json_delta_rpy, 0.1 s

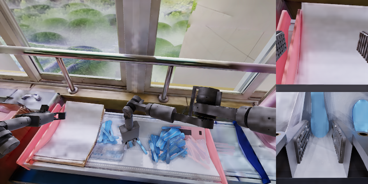R 411 38 -25, 1 -3 -100, 41 -91 3, 29. L 480 440 160, 72 1 -69, 0 -100 -1, 81. Base. Camera 58 4 747, 72 1 -69, 4 -100 3

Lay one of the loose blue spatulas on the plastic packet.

{"right": {"position": {"x": -0.9, "y": 0.2, "z": 0.2}, "grip": 0.26}}
